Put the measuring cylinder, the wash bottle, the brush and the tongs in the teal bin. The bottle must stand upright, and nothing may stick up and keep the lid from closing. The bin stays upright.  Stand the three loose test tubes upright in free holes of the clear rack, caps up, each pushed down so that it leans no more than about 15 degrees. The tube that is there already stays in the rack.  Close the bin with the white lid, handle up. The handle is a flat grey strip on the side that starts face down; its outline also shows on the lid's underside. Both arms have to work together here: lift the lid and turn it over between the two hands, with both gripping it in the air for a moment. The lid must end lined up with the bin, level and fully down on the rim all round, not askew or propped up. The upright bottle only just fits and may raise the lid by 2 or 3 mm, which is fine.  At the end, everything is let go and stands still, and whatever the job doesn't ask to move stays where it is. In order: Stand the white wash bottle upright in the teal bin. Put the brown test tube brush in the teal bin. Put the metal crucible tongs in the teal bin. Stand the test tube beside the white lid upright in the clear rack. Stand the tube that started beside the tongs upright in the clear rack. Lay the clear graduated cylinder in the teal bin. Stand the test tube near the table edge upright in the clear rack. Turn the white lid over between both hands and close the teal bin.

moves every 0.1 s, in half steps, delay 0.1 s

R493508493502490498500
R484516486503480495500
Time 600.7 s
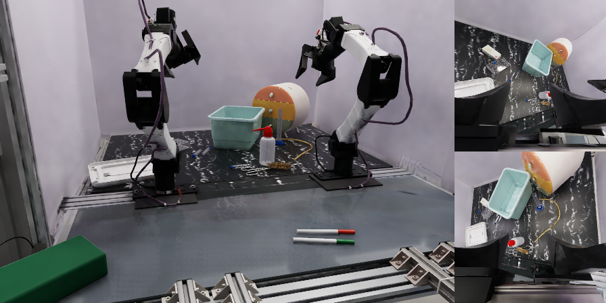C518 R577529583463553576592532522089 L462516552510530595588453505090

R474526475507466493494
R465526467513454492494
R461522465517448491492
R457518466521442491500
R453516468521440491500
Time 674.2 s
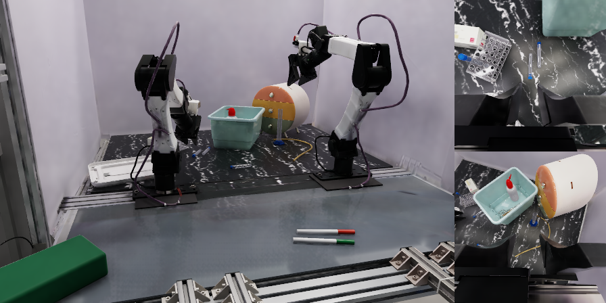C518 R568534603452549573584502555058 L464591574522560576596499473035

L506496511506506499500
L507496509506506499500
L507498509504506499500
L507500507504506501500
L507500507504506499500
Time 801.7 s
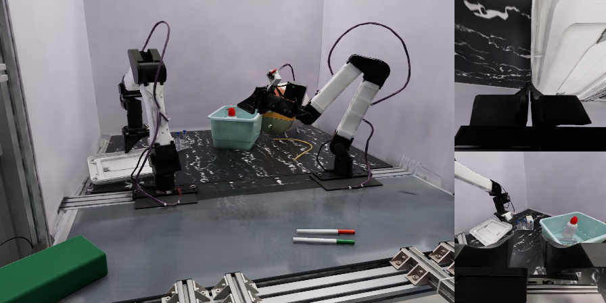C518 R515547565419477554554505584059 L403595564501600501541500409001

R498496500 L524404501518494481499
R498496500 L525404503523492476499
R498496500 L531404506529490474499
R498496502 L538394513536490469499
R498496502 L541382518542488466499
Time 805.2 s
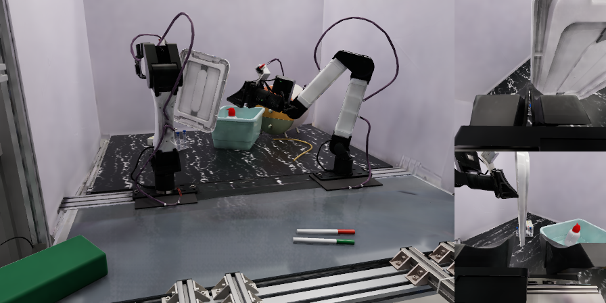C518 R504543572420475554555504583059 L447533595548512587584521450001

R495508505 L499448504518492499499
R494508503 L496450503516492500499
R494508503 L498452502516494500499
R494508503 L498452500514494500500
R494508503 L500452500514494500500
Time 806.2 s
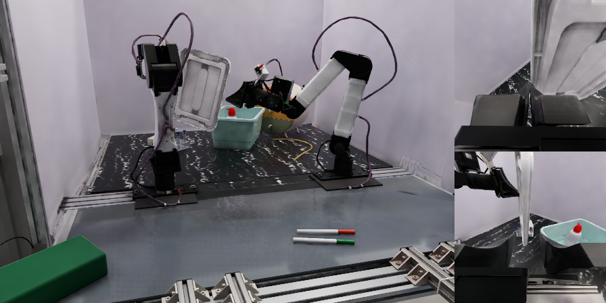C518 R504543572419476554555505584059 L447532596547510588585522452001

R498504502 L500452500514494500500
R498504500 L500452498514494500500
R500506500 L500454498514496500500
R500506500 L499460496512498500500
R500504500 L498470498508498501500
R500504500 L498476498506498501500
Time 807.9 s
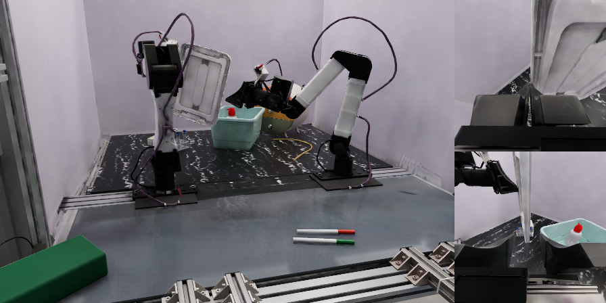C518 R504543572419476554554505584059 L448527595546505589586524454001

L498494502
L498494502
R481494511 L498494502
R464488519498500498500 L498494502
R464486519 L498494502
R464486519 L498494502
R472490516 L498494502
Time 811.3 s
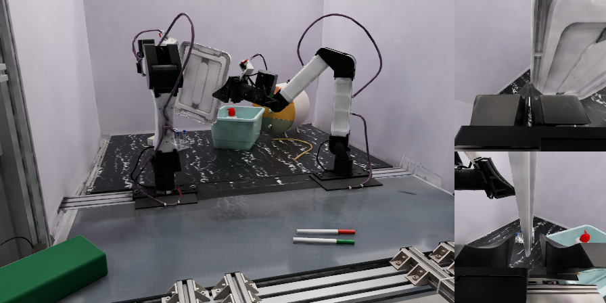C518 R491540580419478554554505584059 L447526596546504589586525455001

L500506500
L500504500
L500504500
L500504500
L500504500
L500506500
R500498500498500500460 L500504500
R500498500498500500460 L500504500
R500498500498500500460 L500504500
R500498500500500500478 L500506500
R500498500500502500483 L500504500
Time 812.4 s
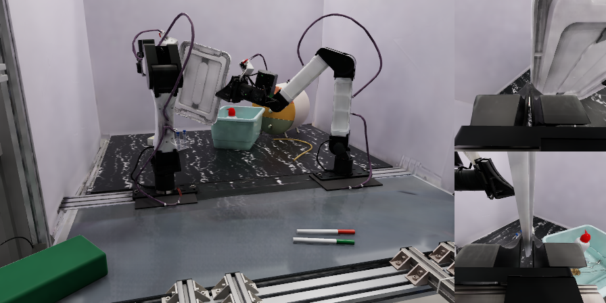C518 R491540580419478554554506584015 L447526596545504589586525455001

R502498500500502500486 L500504500
R502498500500502498486 L500504500
R502498500500502498486 L500504500
L500504500
L500504500
L502504500
L500504502
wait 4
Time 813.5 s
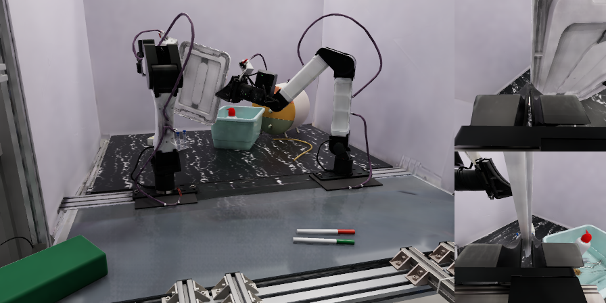C518 R491540580418479554554506584015 L447526596545505589586525455001

R504498501
R504498501
R503498504
R503498504
R503498504
R502498502
R502498502
R503498504
R505498503
R505498503
R502498502
R502498502
R502498502
R502498502
R502498502
R502498502
R505498503
R505496503 L502498498500500500520
R505498503 L502498498500500500520
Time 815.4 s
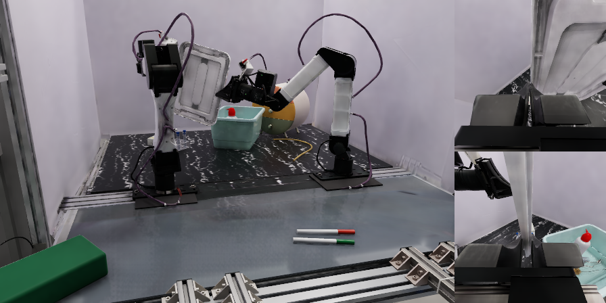C518 R491541581419481555555506583015 L447527596545505589586524455010

R502496502 L502498498500500500517
R499486496503498508490
R499478492504496512490
R499474492504494514490
R497474492504494514490
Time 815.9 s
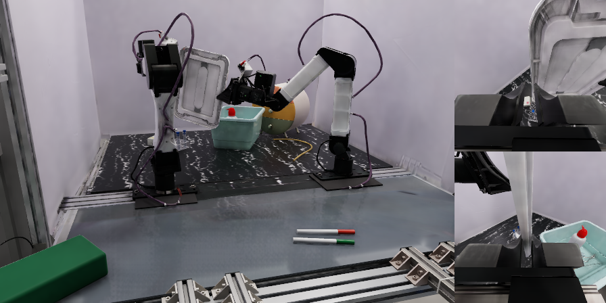C518 R492543582420484557557504582015 L447526596545505589586524455020

R497474490504494514490 L488498471
R496474488504492514490 L474498445
R497474490504492514490 L476498445
R497458490504492514490 L468512434496498499500
R496442488504492514490 L472528431487500496500
R496432486504492514490 L466544432483498492500
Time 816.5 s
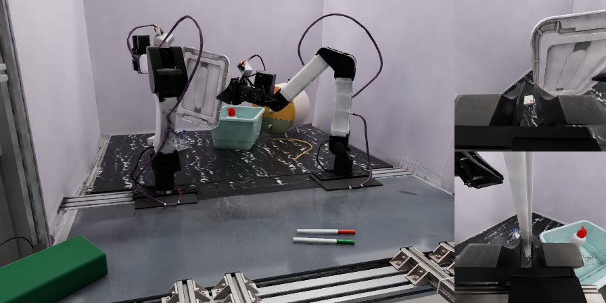C518 R491544582419486557558503582015 L441521585543502590586529459020

R496406488506492513490 L468548446474486488500
R498384488510492515490 L478550463465476485500
R503366493521490507490 L478556477459468480500
R508360497530488500490 L467556483455458480500
R508392497528488498490 L470542488463464485500
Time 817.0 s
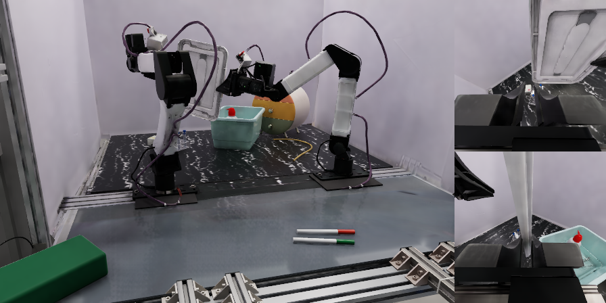C518 R491531582419484557558498582015 L437525578533511594592519465020

R510400501533486491490 L472538488465460485500
R508406501538484484490 L469536484463458485500
R509406505545482477490 L465534481461452483500
R515396508551482476490 L461532479459448484500
R521408507555480478490 L458540478457446482500
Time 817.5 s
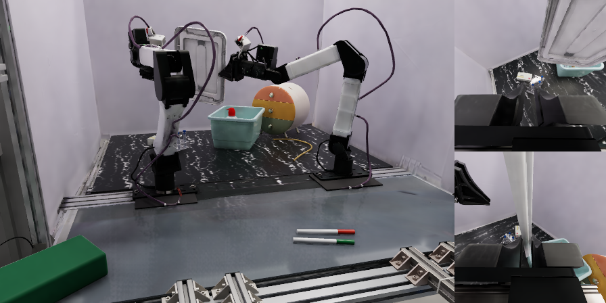C518 R494518587416486552554475581015 L433527576513526596598510484020

R523422509555480476490 L456550476455444480500
R526446512555480474490 L454552476457448480500
R525458517555480474490 L456552476461452483500
R527468518557478474490 L467540481472466488500
R529468518557478476490 L480530487480478491500
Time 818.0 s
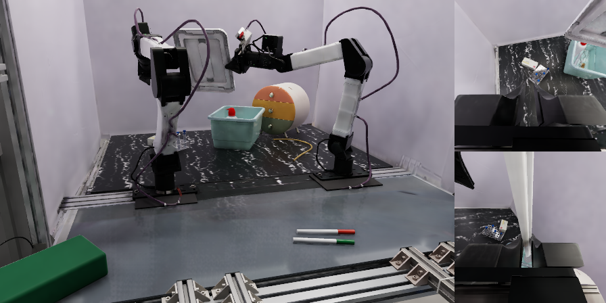C518 R501515596410494544539441571015 L428532573492545589600502508020

R531470520559476477490 L487520492487486494500
R531472518560476479490 L492514497491490495500
R531480522562476479490 L494510499493492497500
R532490526561476477490 L494510501495494497500
R533508530557476476490 L494508503495494497500
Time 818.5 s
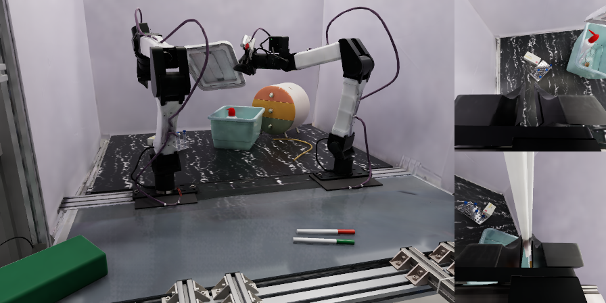C518 R510516606407499537521417551015 L427533572490548587599501511020

R533528534555476474490 L494508503495494497500
R520532523542478480490 L494508503497494496500
R516552526536478481490 L494508503497494496500
R514570530533480479490 L494508503497494496500
R519574536531480479490 L494508503495496497500
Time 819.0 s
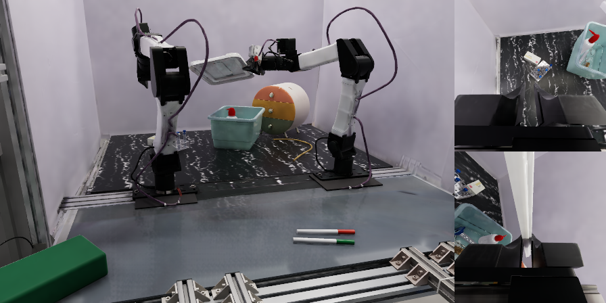C518 R517522614406506533505405531015 L427533572490548587599501511020

R526574541534482481490 L494508503495496497500
R524564537534482485490 L494508503495496497500
R518556530533482489490 L494508503497496496500
R513546522529482492490 L494508503497496496500
R506532511524482497490 L494506503498496498500
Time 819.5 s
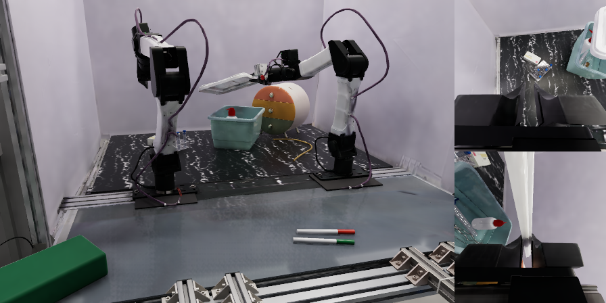C518 R524534623406513533493402518015 L427533572490548587599501511020

R503524506520482497490 L496506503
R500522502516482500490 L494506503497496496500
R500524502514484500490 L494508503497496496500
R501526504510486501490 L494508503497496496500
R500526502508486501490 L496506503
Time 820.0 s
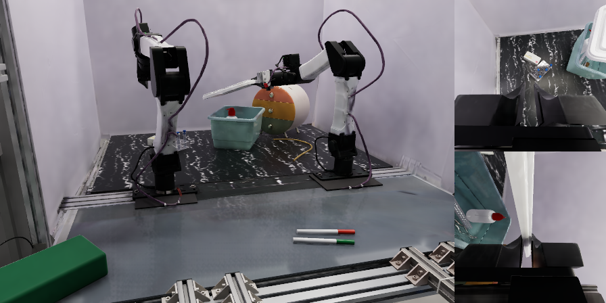C518 R526537626406513531489401510015 L427533572490548587599501511020

R500524500508486501490 L496506503
R500526500508486501490 L496506503
R500526500508486501490 L494506503497496496500
R497522496504488501490 L494508503497496496500
R495520495503488504490 L494506503
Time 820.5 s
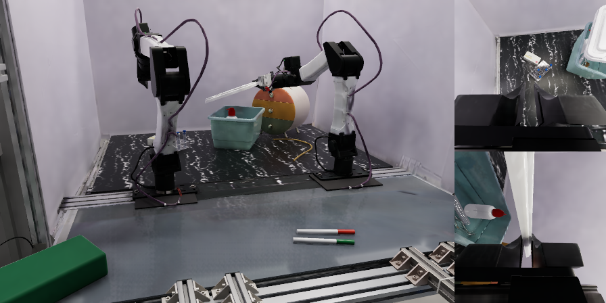C518 R528539628406514531487401506015 L427533572490548587599500512020

R495516491501488504490 L496506503
R492516489501488504490 L496506503
R492516489501488504490 L496506503
R494516489501488504490 L494506501
R495516491499488504490 L494506501
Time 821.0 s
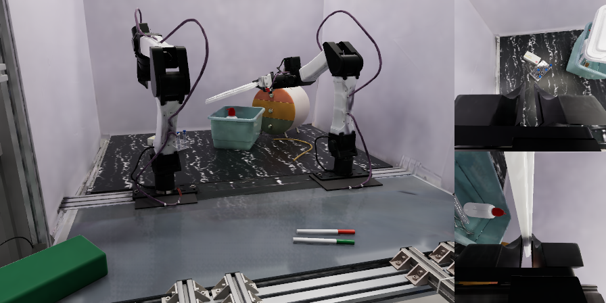C518 R528539628406514531487401505015 L427533572490548587599500512020

R495516491499488504490 L494506501
R493514491499488504490 L496506503
R493514491499488504490 L496506503
R493514491499488504490 L496506503
R493514491499488504490 L496504501
R493516491499488504490 L496504501
R493516491499488504490 L496504501
R495514491499490504490 L496504501
R497510490501492504490 L498504500
R497506490501492504490 L496504501
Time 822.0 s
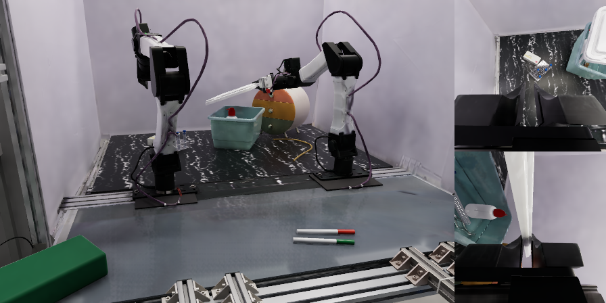C518 R527540628406514530487401506015 L427533572490549587599500512020

R497506492501492504490 L498504500
R497506492501492504490 L496504501
R497504492501492504490 L496504501
R495506493501492504490 L496504501
R495506491501492504490 L496504501
R495506491501492504490 L498504500
R495506491501492504490 L496504501
R495506491499492504490 L496504501
R495508491499492504490 L496504501
R495520493501492504490 L496504501
R495534497501494504490 L496504501
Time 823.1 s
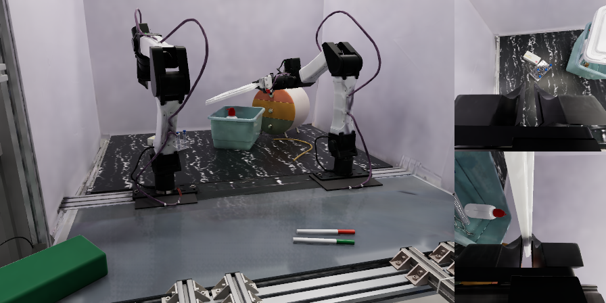C518 R527540628405513530487401505015 L427533572490549587599500512020

R496548499 L496504501
R496554501500496502490 L496504501
R496550501504496501490 L498504500
R498542500507498503490 L496504501
R498534500509498505490 L496504501
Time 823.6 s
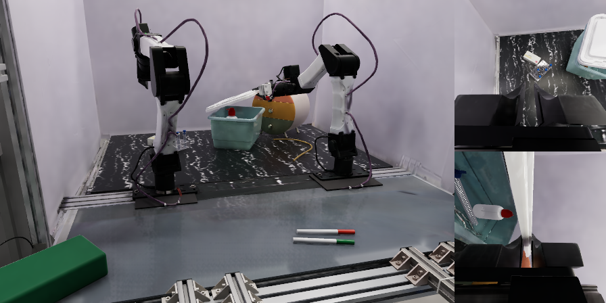C518 R527550628406515530486401506015 L427533572490549587599500512020

R498530500507498505490 L496504501
R498524498507498505490 L498504500
R500520498507496505490 L498504500
R501520496505496507490 L496504501
R501522496505496507490 L496504501
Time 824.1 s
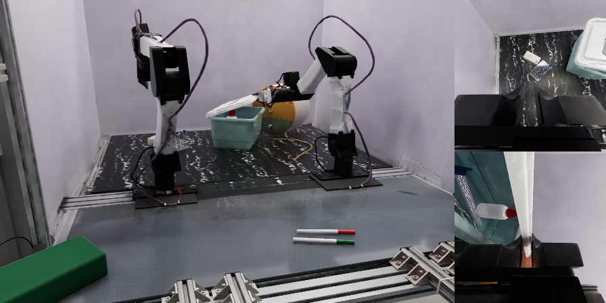C518 R528554629406513530487401504015 L427533572490549587599500512020

R505522493503496508490 L496504501
R509522493501496508490 L496504501
R513524492499496508490 L496504501
R515526492499496508490 L496504501
R517532491499498510490 L496504501
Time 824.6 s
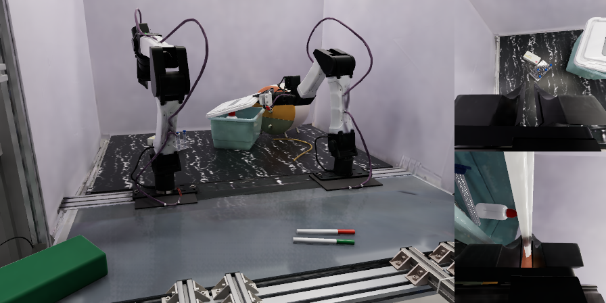C518 R529556628405509530491400501015 L427533572490549587599500512020

R517536491500498512490 L496504501
R517538493500498516490 L496504501
R515538494500498516490 L496504501
R515536494500498514490 L496504501
R513528494499498510490 L496504501
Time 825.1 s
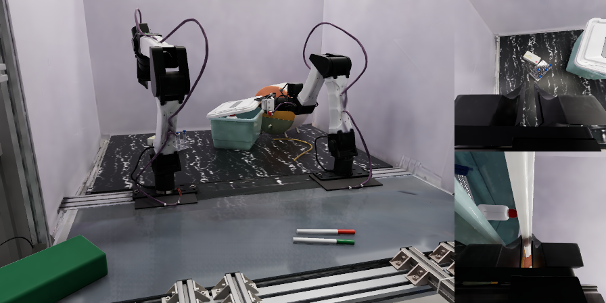C518 R530560627405500530499400498015 L427534572490549587599500512020

R513526494499498510490 L496504501
R513528494497498510490 L496504501
R513532492497498510490 L496504501
R513530492497498510490 L498504500
R513524492497498507490 L498504500
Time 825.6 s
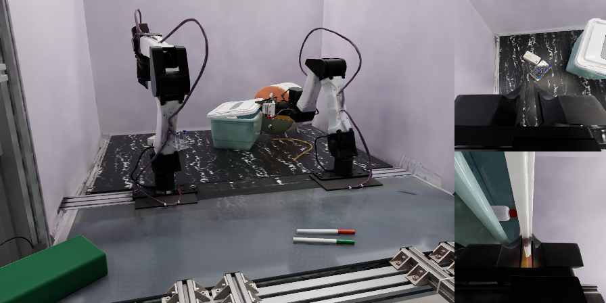C518 R531562627405495529505400496015 L427534572490549587599499512020

R511520492
R509516493
R509516495 L496502501
R507516495 L496502501
R507516495
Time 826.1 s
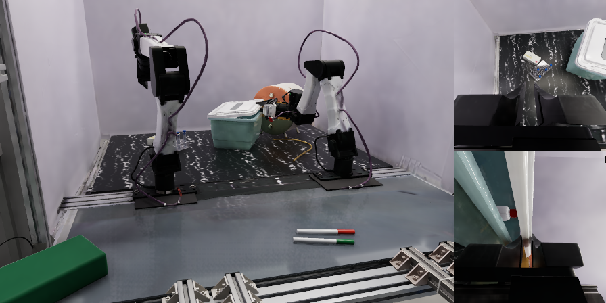C518 R531563627405493529506400496015 L427534572490549586599499513020

R507516495
R507516495
R507516493
R507516495
R503514495
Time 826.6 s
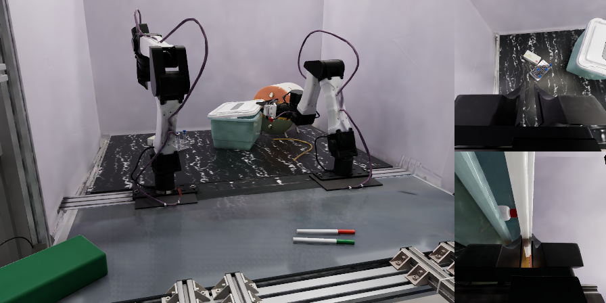C518 R532563627405493529506400496015 L427534572489549586599499513020

R501514496
R501512496
R501512496
R501512496
R501512496
R501512496
R502512498
R502512498
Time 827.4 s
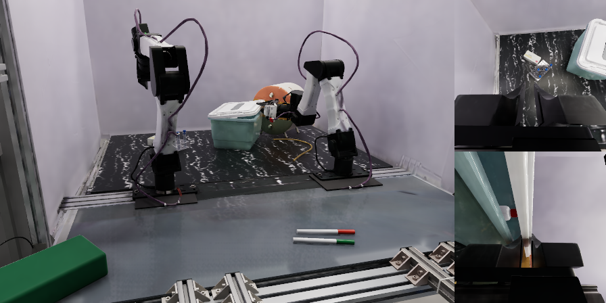C518 R532563627405492529507400496015 L427534572489549586599499513020

R500510498
R500510498
R500510498
R500510498
R500510498
R500510498
R500508500498500498514
R500506500
R500502500498500500512
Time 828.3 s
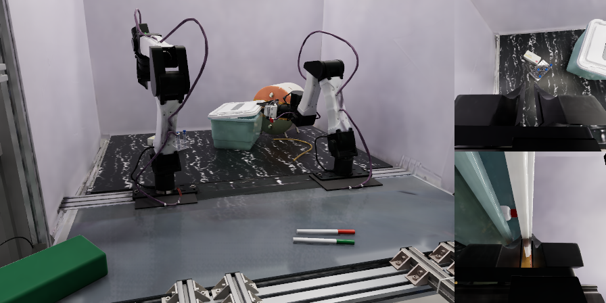C518 R533564626404493529507400497027 L427534572489549586599499513020

R498496502
R498496502497500490500
R498502502493500483500
R498502502492500475500
R498504502490500471500
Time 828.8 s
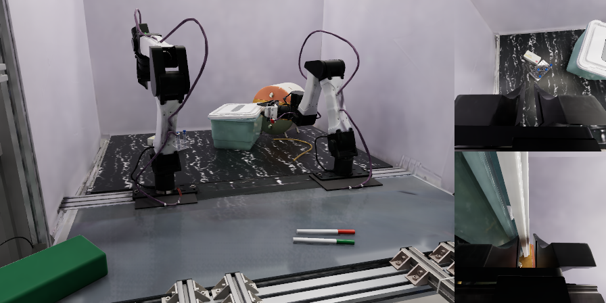C518 R533565626404498529502400499027 L427534572489549586599499513020

R508502499493500477500
R516500498494500485500
R523498495497500490500
R527496492497500494500
R536492485
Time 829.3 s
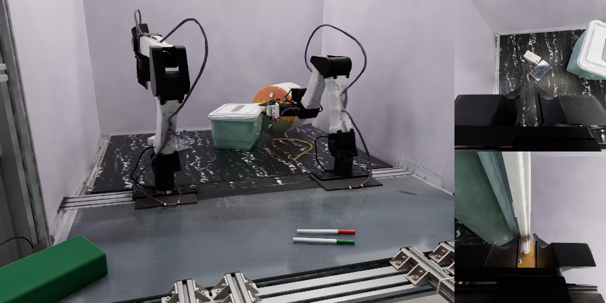C518 R536566626405507529493400502027 L427534572489549586599499513020

R546490479
R553474476
R553446472
R544424471506494501500
R538420468506492501500
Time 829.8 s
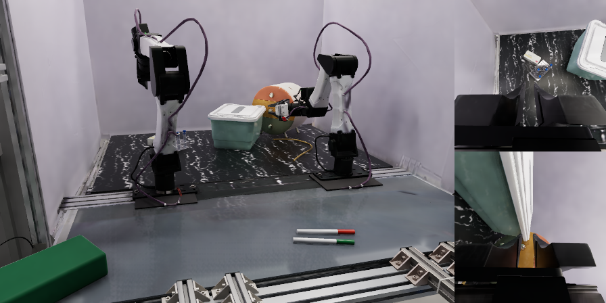C518 R548563624406508533492400503026 L427534572489549586599499513020

R520446473502492500500
R505472479498492498500
R494488485496492499500
R490492489498494498500
R491484491
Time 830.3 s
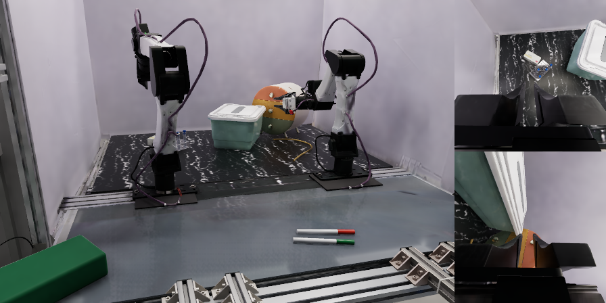C518 R551559622405508531492400504026 L427534572489549586599499513020

R493482493
R493482493
R493480493
R493480493
R493480493
R493480493
R493480493
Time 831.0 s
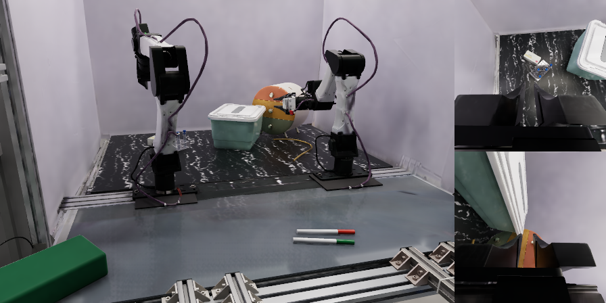C518 R551559622405509530492400504026 L427534572489549586599499513020

R493480493
R493480495
R494484499
R496490501
R496490503
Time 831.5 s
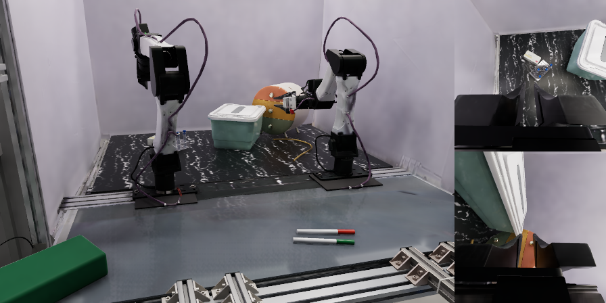C518 R551558621405509530492400504026 L427534572489549586599499513020

R496490503
R494490503
R494490503
R496488503
R496490503
R496490503
R494488503
R496488503
R496488503
R496488503
R496488503
R496488503
R496488503
R496488503
R496488503
R497488505
R497488505
R498490502
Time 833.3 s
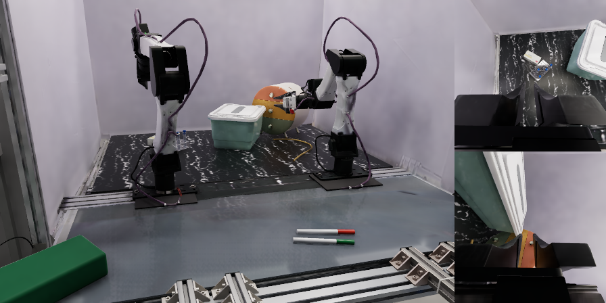C518 R551558621405509530492400504026 L427534572489549586599499513020

done
